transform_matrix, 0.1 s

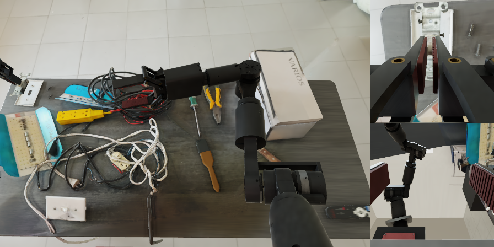R 514 -98 243, -25 97 0, 0 -1 -100, 84. L 679 318 85, 25 -1 -97, -6 -100 0, 6. Camera 174 -272 764, 45 0 -89, 1 -100 0
right matrix: 0.969 -0.003 -0.246 0.514 0.246 -0.006 0.969 -0.098 -0.004 -1.000 -0.005 0.243; gripper: 0.084
left matrix: 0.966 -0.055 0.253 0.679 -0.053 -0.998 -0.015 0.318 0.253 0.001 -0.967 0.085; gripper: 0.006

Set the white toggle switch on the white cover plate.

right gripper: 0.086
left matrix: 0.966 -0.054 0.255 0.678 -0.053 -0.999 -0.009 0.319 0.255 -0.005 -0.967 0.080; gripper: 0.000
